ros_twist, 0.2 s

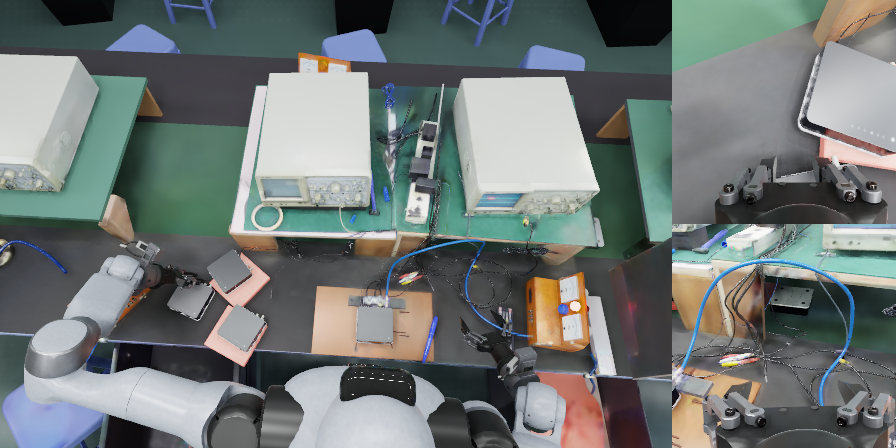R 301 -326 158, 80 22 -56, 27 -96 0, 90. L 399 516 23, 26 -37 -89, -48 -85 21, 37. Camera 29 45 1307, 42 3 -91, 6 -100 0

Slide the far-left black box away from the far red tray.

right_twist: {linear: {x: 0.000, y: 0.000, z: 0.000}, angular: {x: 0.00, y: 0.00, z: 0.00}}
right_gripper: {position: 0.090}
left_twist: {linear: {x: -0.091, y: 0.034, z: 0.014}, angular: {x: 0.35, y: 0.14, z: 0.20}}
left_gripper: {position: 0.036}
